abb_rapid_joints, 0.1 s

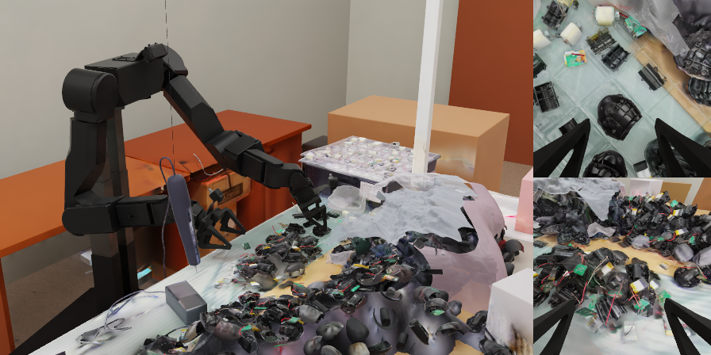R joints 5 6 -1 -106 -4 0 32, 440 -229 85, 94 -1 -35, 0 -100 3, 99. L joints 49 12 -39 42 28 64 -55, 605 39 46, 43 22 -88, 49 -87 2, 73. Camera 1032 -1606 804, -32 88 -34, 94 34 0
T_ROB_R: MoveAbsJ [4.7,5.5,-0.6,-106.0,-4.0,-0.3,31.8], vmax, fine, tool0;
T_ROB_R: g_MoveTo 99.4;
T_ROB_L: MoveAbsJ [49.1,12.1,-39.1,41.7,28.1,63.6,-54.8], vmax, fine, tool0;
T_ROB_L: g_MoveTo 73.2;

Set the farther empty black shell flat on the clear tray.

T_ROB_L: MoveAbsJ [49.1,11.5,-40.5,41.6,29.0,63.5,-53.7], vmax, fine, tool0;
T_ROB_L: g_MoveTo 74.1;
